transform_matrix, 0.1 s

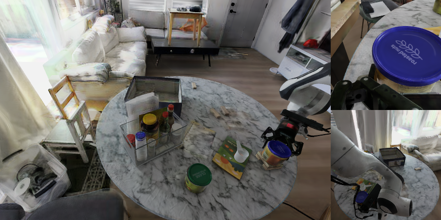R 393 -201 56, -16 89 -43, 98 17 -1, 88. Camera 380 449 609, 58 -51 -63, -62 -78 6
matrix: -0.069 0.985 -0.160 0.393 0.423 0.174 0.889 -0.201 0.903 -0.006 -0.429 0.056; gripper: 0.088

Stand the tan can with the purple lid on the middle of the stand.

matrix: -0.069 0.986 -0.154 0.393 0.423 0.168 0.890 -0.203 0.903 -0.004 -0.429 0.063
